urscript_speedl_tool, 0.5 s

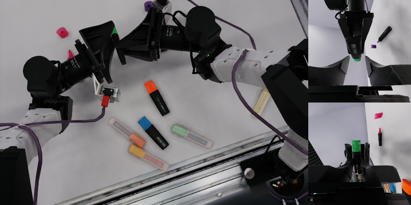R -72 589 217, -99 7 14, 5 99 -16, 26. L -99 595 245, 86 3 52, 5 99 -15, 56. Camera 734, 0 99 14, 100 0 0

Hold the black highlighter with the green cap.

speedl(in_tool([0.000, 0.001, 0.000, 0.00, 0.00, 0.00]), a=5) # right
rq_move(227) # right
speedl(in_tool([0.000, 0.003, 0.003, 0.01, 0.01, 0.01]), a=5) # left
rq_move(135) # left
